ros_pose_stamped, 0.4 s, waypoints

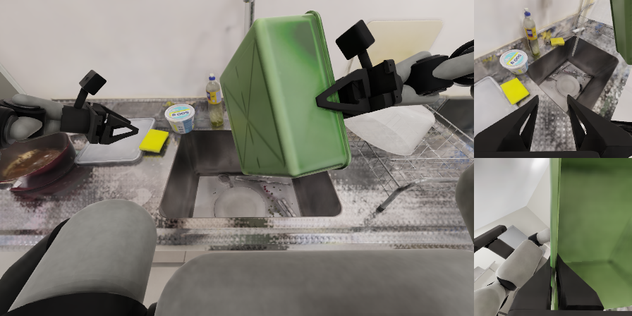R 332 -76 640, -35 94 4, 65 27 -71, 3. L 470 332 495, 53 -62 -57, -73 -68 6, 49. Base. Camera 63 56 795, 69 0 -72, -1 -100 -1
right_pose: {position: {x: 0.3316, y: -0.0760, z: 0.6396}, orientation: {x: -0.584, y: -0.373, z: -0.152, w: 0.705}}
right_gripper: {position: 0.0032}
left_pose: {position: {x: 0.4699, y: 0.3320, z: 0.4949}, orientation: {x: 0.819, y: -0.341, z: 0.411, w: 0.210}}
left_gripper: {position: 0.0488}
base: {forward: 0.0000, left: 0.0000, turn_left: 0.000}

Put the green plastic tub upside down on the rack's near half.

right_pose: {position: {x: 0.3447, y: -0.1753, z: 0.6605}, orientation: {x: -0.520, y: -0.334, z: -0.278, w: 0.735}}
right_gripper: {position: 0.0000}
left_pose: {position: {x: 0.4700, y: 0.3321, z: 0.4948}, orientation: {x: 0.819, y: -0.340, z: 0.411, w: 0.209}}
left_gripper: {position: 0.0499}
base: {forward: 0.0000, left: 0.0001, turn_left: 0.000}
